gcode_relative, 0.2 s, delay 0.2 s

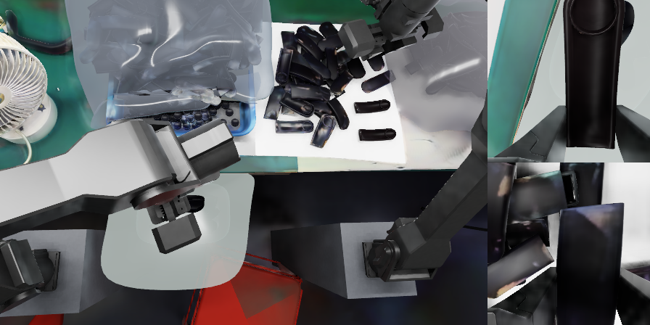R 401 -308 74, -3 0 -100, 30 -96 -1, 25. L 130 94 75, 8 5 -100, -93 -36 -10, 21. Camera 49 15 594, 23 -11 -97, -3 -99 10

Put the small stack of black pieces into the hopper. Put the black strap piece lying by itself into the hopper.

T1 G91 G1 X-5.4 Y7.0 Z0.3 A-0.2 B-0.1 C2.5 S14.1
T2 G91 G1 X-3.5 Y5.2 Z-2.6 A0.1 B0.5 C-2.2 S8.5
